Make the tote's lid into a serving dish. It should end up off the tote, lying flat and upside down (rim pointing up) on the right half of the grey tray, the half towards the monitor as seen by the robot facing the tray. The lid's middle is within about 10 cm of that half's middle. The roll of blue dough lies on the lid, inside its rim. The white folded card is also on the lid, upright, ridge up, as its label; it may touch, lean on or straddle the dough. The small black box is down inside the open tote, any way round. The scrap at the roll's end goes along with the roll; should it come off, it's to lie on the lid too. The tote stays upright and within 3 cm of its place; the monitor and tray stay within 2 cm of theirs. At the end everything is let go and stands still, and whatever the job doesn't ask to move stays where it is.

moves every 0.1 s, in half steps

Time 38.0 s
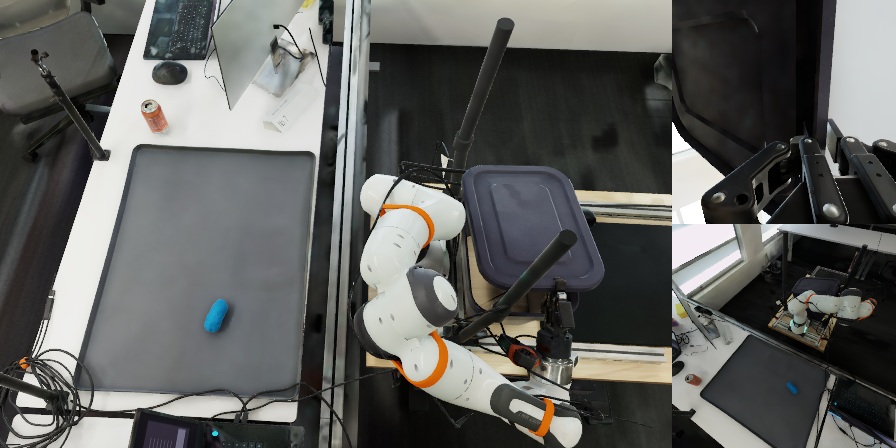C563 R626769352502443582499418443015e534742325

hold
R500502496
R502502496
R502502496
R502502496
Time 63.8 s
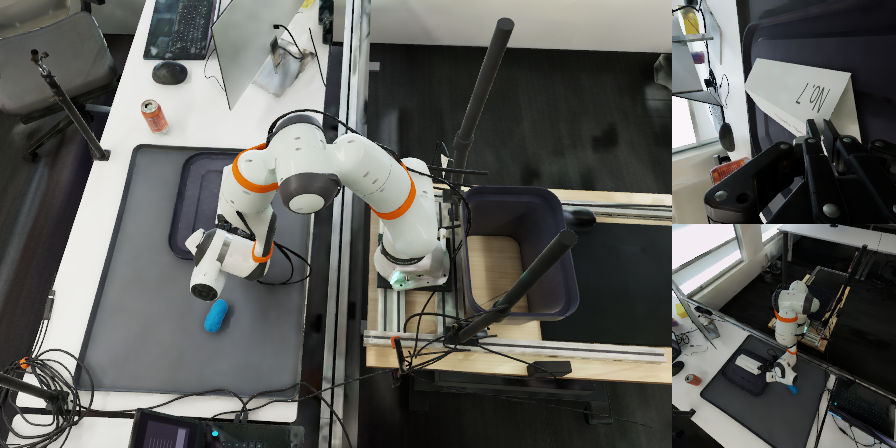C563 R420852434502551586498586449010e484720396

R503496499498498499518
R503496499498498499518
R503498499498498499517
R504498500498498499509
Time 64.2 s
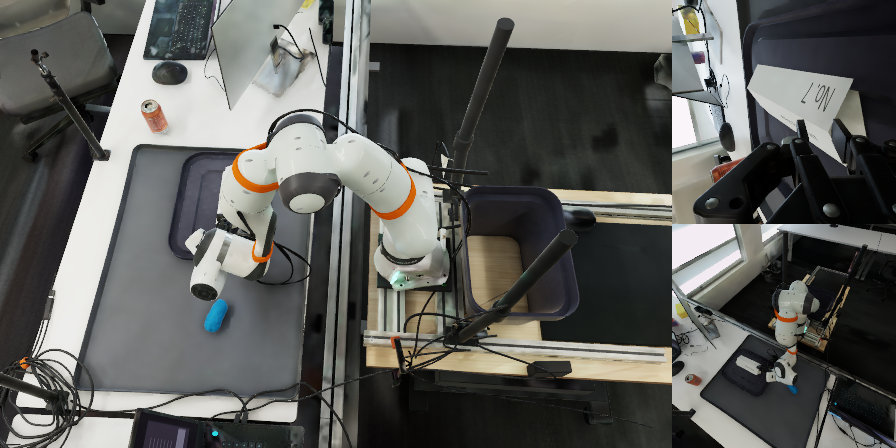C563 R420852434502551586498586449028e484719396

hold
hold
hold
hold
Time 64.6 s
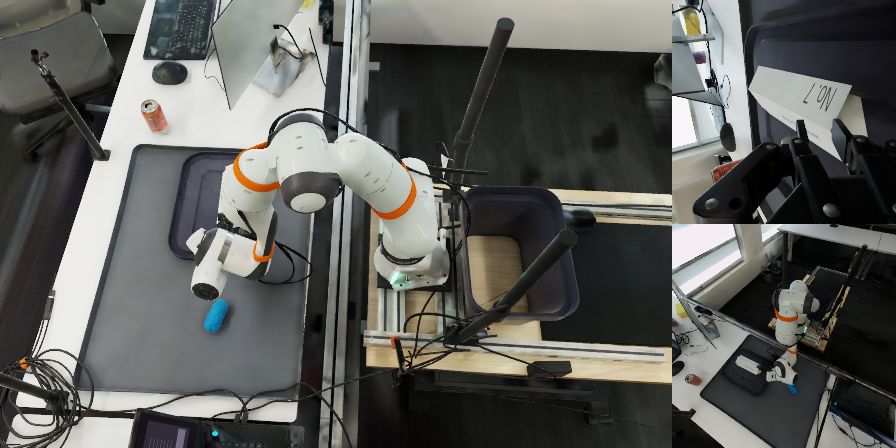C563 R421851434502551586498586449028e485719396

R496504498
R496504498
hold
R498492486
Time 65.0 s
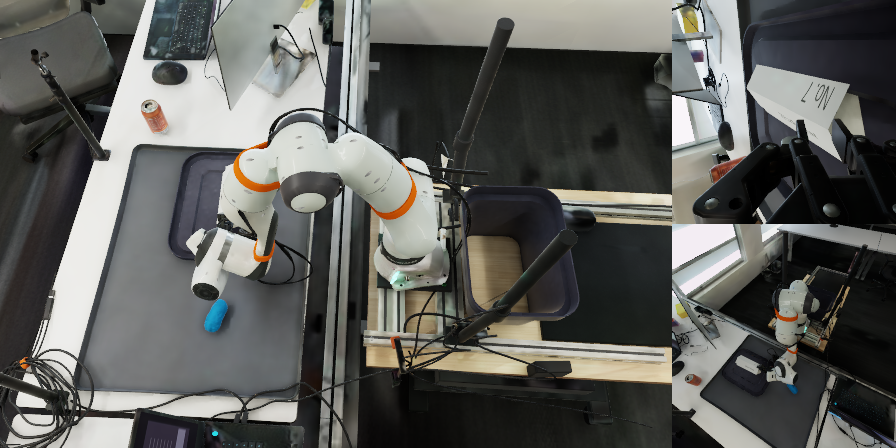C563 R420852434502551586499586449028e485718396

R498482471
R497470445496498498500
R500460425495496496500
R503458409485484489505
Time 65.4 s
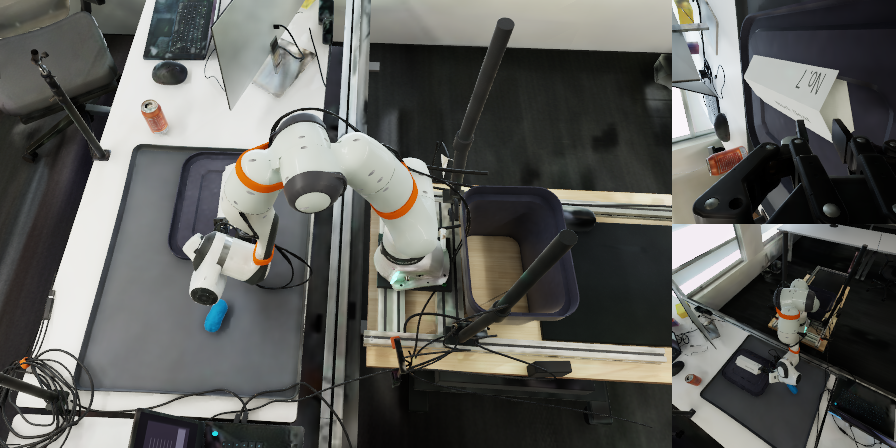C563 R418849427498554584501584446029e487716395

R508458400478474481505
R509460392468464474509
R510460390463458471506
R510462390459456470509
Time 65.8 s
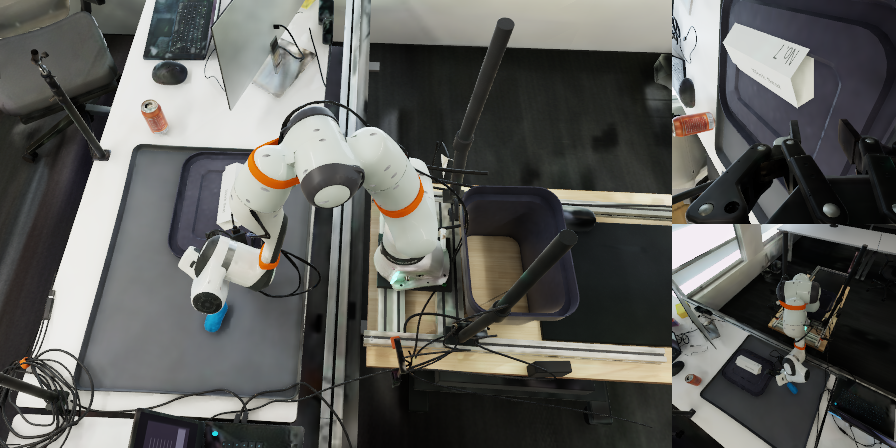C563 R416844411490564576520576438039e494710394

R511466392457454469505
R510472394457454469509
R509478396457452469506
R508486395457452469509
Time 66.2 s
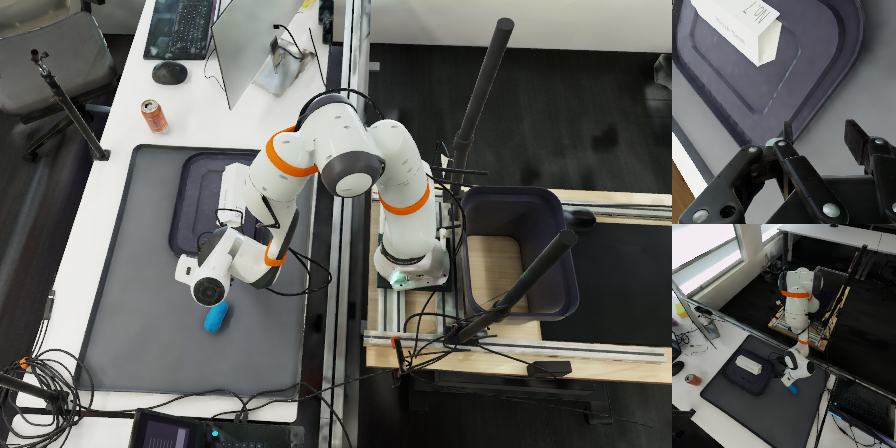C563 R416840392483583553551554433050e503703396

R507490397455452468505
R504494398457452469509
R502498402457452469505
R502500402459452470508
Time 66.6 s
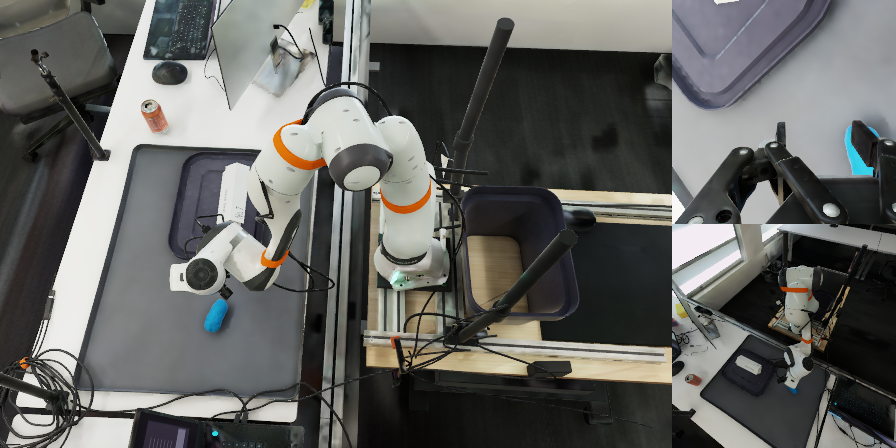C563 R416838376486595529575529441060e506701398

R501500401459454470505
R496500405460458472509
R491502407462460473500
R488508423468470478505
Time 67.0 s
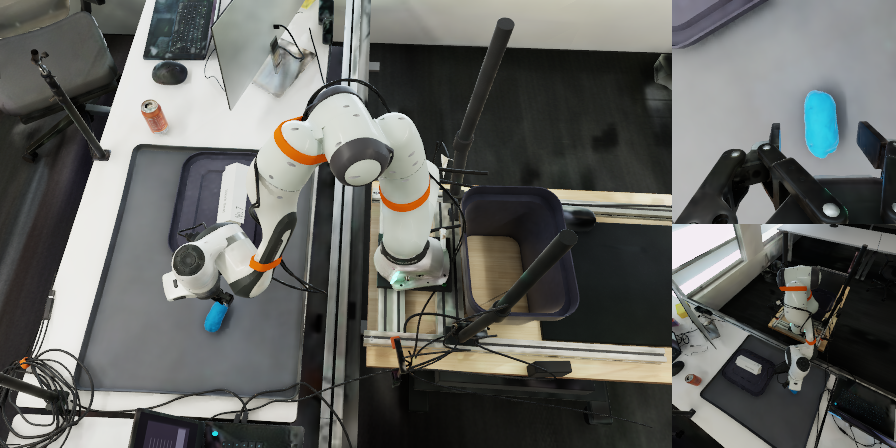C563 R417837364493599510590510458069e506701400

R486512436474478481500
R490514455481488484500
R493512468488496488500
R495510478492500489500
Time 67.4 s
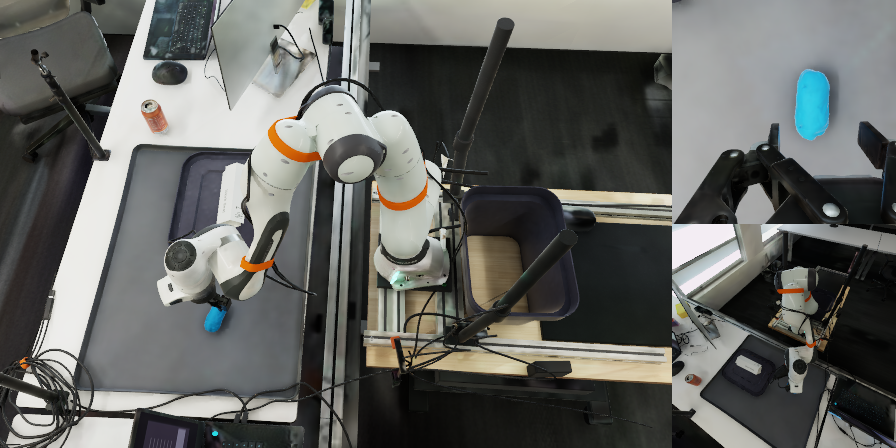C563 R416838360496600503594505466070e503702402

R498506481494504490500
R497504483494504490500
R499504484494504490500
R497504488494504493500
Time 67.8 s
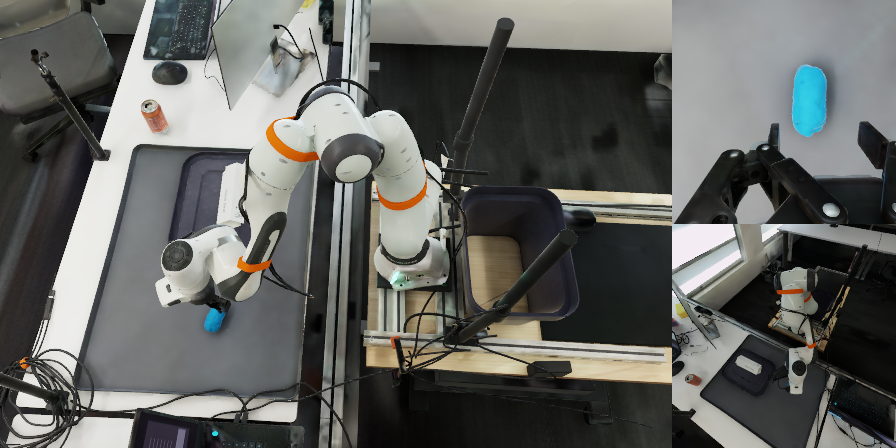C563 R416838358499600501594502465070e502703402

R497504492497502496500
R499504497
hold
hold
